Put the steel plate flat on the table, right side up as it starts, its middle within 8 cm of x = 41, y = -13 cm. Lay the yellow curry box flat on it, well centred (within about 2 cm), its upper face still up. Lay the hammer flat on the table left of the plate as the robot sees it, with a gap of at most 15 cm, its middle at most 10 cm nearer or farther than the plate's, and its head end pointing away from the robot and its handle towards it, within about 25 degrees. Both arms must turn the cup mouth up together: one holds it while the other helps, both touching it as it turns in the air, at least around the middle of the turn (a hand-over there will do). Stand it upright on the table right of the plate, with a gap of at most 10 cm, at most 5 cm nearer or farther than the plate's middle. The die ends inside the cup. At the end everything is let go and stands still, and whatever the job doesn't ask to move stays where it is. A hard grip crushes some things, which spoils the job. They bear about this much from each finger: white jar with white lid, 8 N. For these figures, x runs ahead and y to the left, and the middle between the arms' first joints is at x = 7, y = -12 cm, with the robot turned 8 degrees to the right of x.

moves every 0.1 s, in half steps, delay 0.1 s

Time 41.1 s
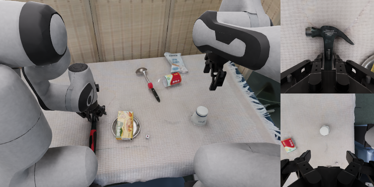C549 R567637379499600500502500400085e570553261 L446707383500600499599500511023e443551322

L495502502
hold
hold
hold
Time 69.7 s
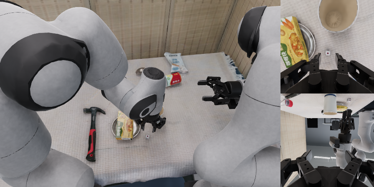C549 R565660389400500496504500400080e585562344 L512696363499600499598501478036e459548308

L491522487501508498500
L492516489502506496500
L493510492
L492506494
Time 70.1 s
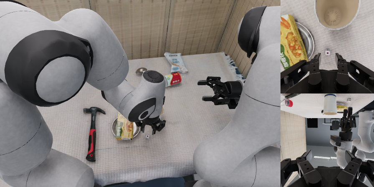C549 R565660389400500496504500400080e585562344 L512698362499600499597501476036e460548310

L492504494
L492504494
L492502494
L493502497
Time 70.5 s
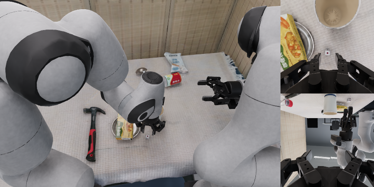C549 R565660389400500496504500400080e585562344 L512699361500600500597500475036e460548310

L494498499
L496496503
L498496504
L499496502
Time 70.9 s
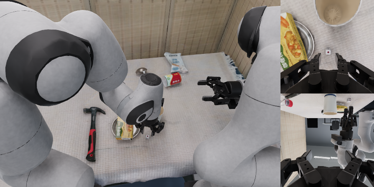C549 R565660389400500496504500400080e585562344 L511699361500600500596500474036e460548310

L499496502
L500496500
L500496500
L500496500
L500496500
L500496500
hold
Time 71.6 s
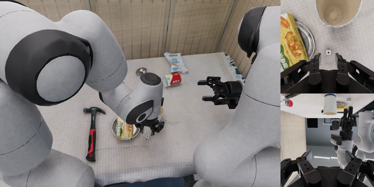C549 R565660389400500496504500400080e585562344 L511699361501600500597500474036e459548310

hold
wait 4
L499510497499502502500
L501522498
L501538498499504502500
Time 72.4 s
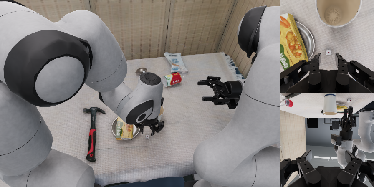C549 R565660389400499496504500400080e585562344 L511699361501600500597499474036e459548310

L503554499
L506558501
L508558502
L511546501
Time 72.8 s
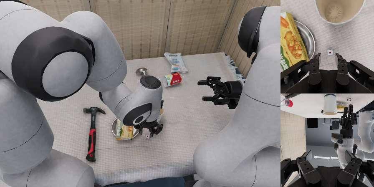C549 R565660389400499496504500400080e585562344 L510702361499600501596501471036e460549313

L514534502
L517522506
L518516508
L518516508
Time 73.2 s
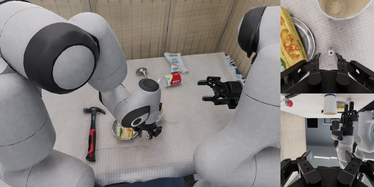C549 R565660389400499496504500400080e585562344 L509705360499600499596500472036e461551317

L518516508
L515516505499500497464
L512516503498500499464
L505512503498500499465
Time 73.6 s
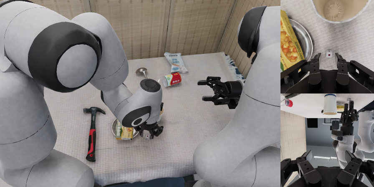C549 R565660389400499496504500400080e585562344 L511706361500600500596500472028e462551318

L501506503500500500480
L498500499500500500485
L497500496500500500485
L497500496498500499485
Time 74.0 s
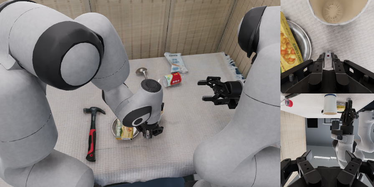C549 R565660389400499496504500400080e585562344 L512707361500600500596500472015e462552319

L497500496
L497500496
L497500496
L497500496
L497490496
L497478496
L497448496
L494420499
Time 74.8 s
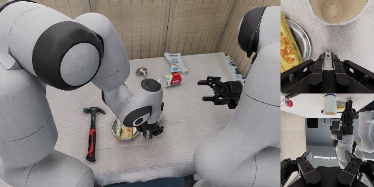C549 R565660389400499496504500400080e585562344 L512706361501600499596499473015e462551318

L489386504
L483362508506504505490
L487356523506504505490
L493362534506504505490
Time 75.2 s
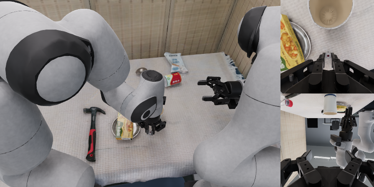C549 R565660389400499496504500400080e585562344 L514696362502600497596497473015e459548309

L503394554505502504490
L514424569
L516454569
L512480569
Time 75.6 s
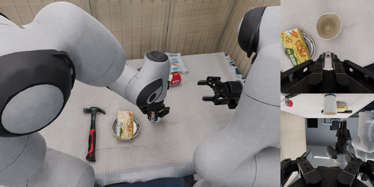C549 R565660389400499496504500400080e585562344 L517680369502600501596499473015e456546299

L511498562498504504490
L508508553496504505490
L506510543496502505490
L505506537
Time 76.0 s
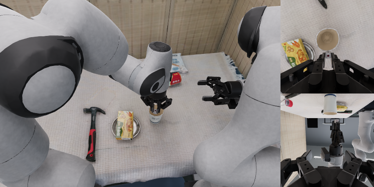C549 R565660389400499496504500400080e585562344 L520680378502600500596498473015e457547305

L502500529
L499496526
L496494522501500507490
L494494522501500507490
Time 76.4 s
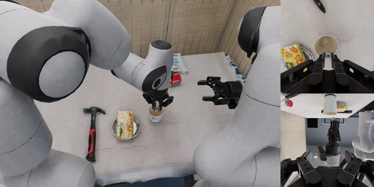C549 R565660389400499496504500400080e585562344 L522682382503600499596497472015e459549312

L495496520501500507490
L493496519
L491494514
L489492510
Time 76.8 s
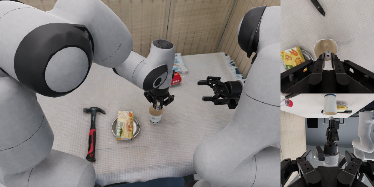C549 R565660389400499496504500400080e585562344 L523682384502600499596498472015e459549314

L489490506
L487488505
L485486504
L488488503
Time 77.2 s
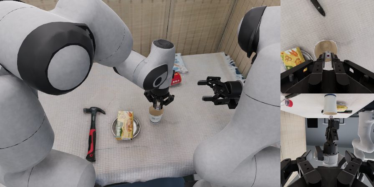C549 R565660389400499496504500400080e585562344 L523683385502600499596498472015e459550315

L490488502
L494490499
L497492496
L498494495
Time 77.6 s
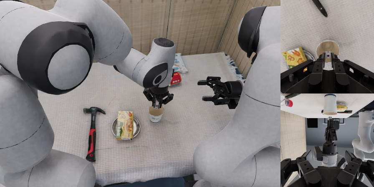C549 R565660389400499496504500400080e585562344 L522682386500600499596500472015e459550315

L498494495
L498496495
L498498495
L498502495
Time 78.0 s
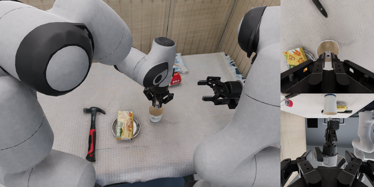C549 R565660389400499496504500400080e585562344 L522681386500600499596500472015e459549314

L495504496
L497504496
hold
hold
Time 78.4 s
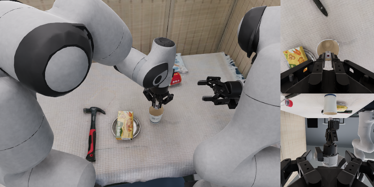C549 R565660389400499496504500400080e585562344 L522681385499600499596501472015e459549314

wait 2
L503504504
L503510504
L502522505
L501534507
L503546508
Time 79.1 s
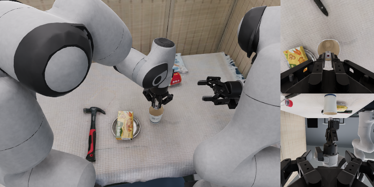C549 R565660389400499496504500400080e585562344 L521682385499600500596501472015e459549314

L506558507
L509566509
L509568509
L509560509
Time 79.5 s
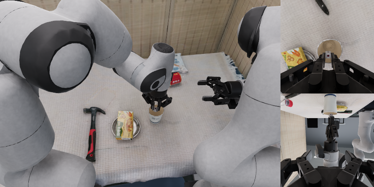C549 R565660389400499496504500400080e585562344 L521687385499600501596502472015e459550317

L508550511
L508536511
L508524511
L510518511
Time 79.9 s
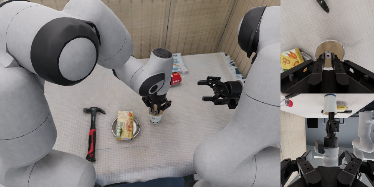C549 R565660389400499496504500400080e585562344 L521692384499600500596501472015e460552321

L510516511
L510516511
L510516511
L508514511499500497514
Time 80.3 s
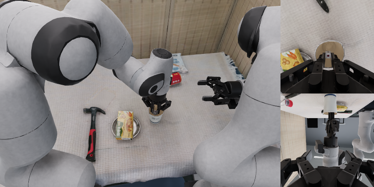C549 R565660389400499496504500400080e585562344 L521692385499600500596501472015e460552322

L510512507
L509508504
L508504502498502499496
L504500500500502500491
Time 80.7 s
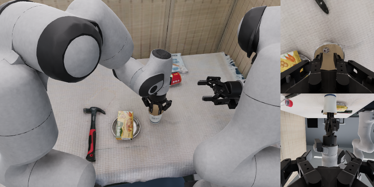C549 R565660389400499496504500400080e585562344 L521694386500600500596500472028e461553324

L501500498500502500491
hold
L496496500
L496496500
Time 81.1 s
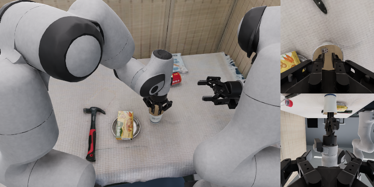C549 R565660389400499496504500400080e585562344 L522694386500600499596500472019e461554324

L497496501
L497496501
L497496501
L497496501
L497496501
L497496501
L497482501
L496470500
L496432498
L495398496
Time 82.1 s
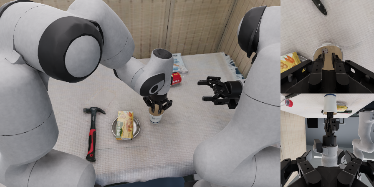C549 R565660389400499496504500400080e585562344 L522693387501600501596500471019e461553323

L495368491
L494350489
L494370484
L492398483
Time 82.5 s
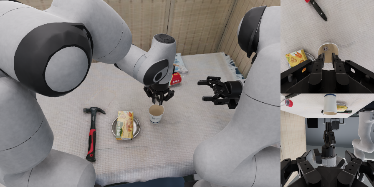C549 R565660389400499496504500400080e585562344 L523676388500600502596500471019e458549313

L493444481494496499500
L496478480492496498500
L500500482491498500500
L499508484491498500500
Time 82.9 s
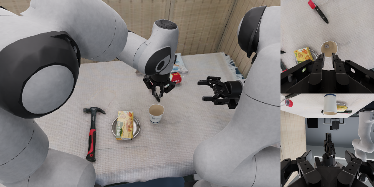C549 R565660389400499496504500400080e585562344 L522665388500600504596501471019e456547304

L501508485492498498500
L501506485492498498500
L501506487492498498500
L502504492
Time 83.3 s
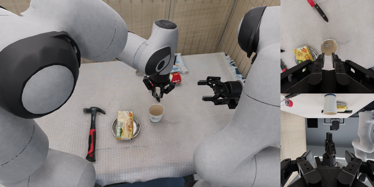C549 R565660389400499496504500400080e585562344 L522666387500600501596500471019e456547304

L502504496
hold
hold
hold
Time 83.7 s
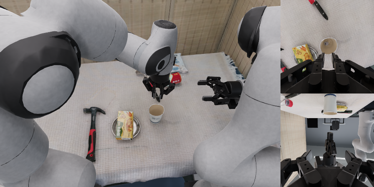C549 R565660389400499496504500400080e585562344 L521666386500600499596500472019e456547304

hold
L503498504
L503498504
L503498504
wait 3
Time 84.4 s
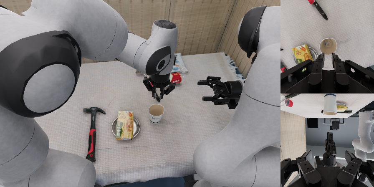C549 R565660389400499496504500400080e585562344 L522666386500600499596499472019e456547304

hold
hold
hold
hold
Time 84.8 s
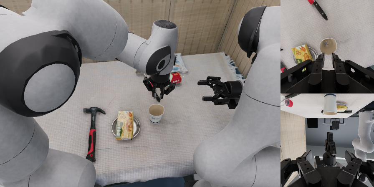C549 R565660389400499496504500400080e585562344 L522666386500600499596499472019e457547304

hold
hold
hold
hold
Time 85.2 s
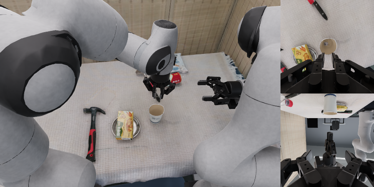C549 R565660389400499496504500400080e585562344 L522666386500600499596499472019e457547304

hold
hold
hold
hold
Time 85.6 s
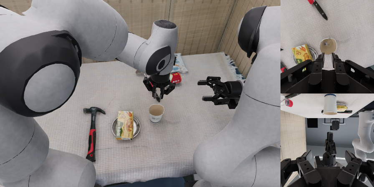C549 R565660389400499496504500400080e585562344 L522666386500600499596499472019e457547304

done
